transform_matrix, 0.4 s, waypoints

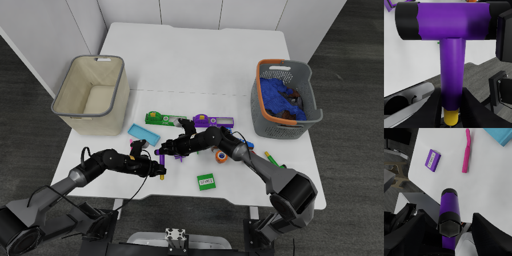R 231 60 236, 4 73 -68, 32 -65 -69, 49. L 169 80 194, 14 -66 -74, -17 -75 64, 18. Camera -98 -29 973, 51 1 -86, 5 -100 2
right matrix: 0.947 0.318 0.039 0.231 0.190 -0.655 0.731 0.060 0.258 -0.685 -0.681 0.236; gripper: 0.049
left matrix: 0.975 -0.170 0.143 0.169 -0.035 -0.753 -0.658 0.080 0.219 0.636 -0.740 0.194; gripper: 0.018

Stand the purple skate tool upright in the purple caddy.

right matrix: 0.946 0.321 0.050 0.233 0.184 -0.655 0.733 0.076 0.268 -0.684 -0.679 0.221; gripper: 0.046
left matrix: 0.975 -0.172 0.143 0.169 -0.036 -0.751 -0.659 0.080 0.220 0.637 -0.738 0.195; gripper: 0.003
